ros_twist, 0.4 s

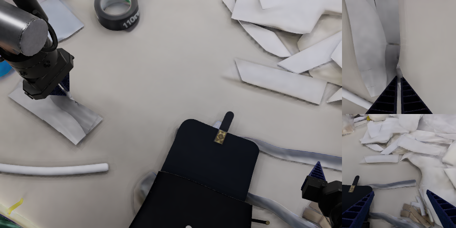R 432 -212 222, 78 14 -61, 17 -99 -2, 103. L 393 394 65, 9 -2 -100, 98 -18 9, 8. Camera 149 -8 879, 34 17 -92, 45 -89 0

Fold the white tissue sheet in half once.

right_twist: {linear: {x: 0.000, y: 0.000, z: 0.000}, angular: {x: 0.00, y: 0.00, z: 0.00}}
right_gripper: {position: 0.103}
left_twist: {linear: {x: 0.012, y: -0.003, z: 0.000}, angular: {x: 0.00, y: 0.00, z: -0.01}}
left_gripper: {position: 0.046}
